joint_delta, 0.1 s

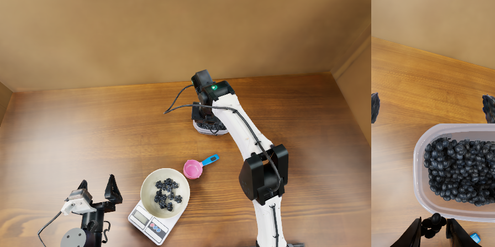R joints 19 130 122 -69 1 27, 473 -90 135, 22 7 -97, -14 -99 -10, 19. L joints 4 2 2 -5 2 -14, 246 259 195, 100 3 -8, 5 -97 25, 88. Camera 71 -4 865, 47 -2 -88, -7 -100 -1

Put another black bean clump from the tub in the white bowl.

R535457438492507535498
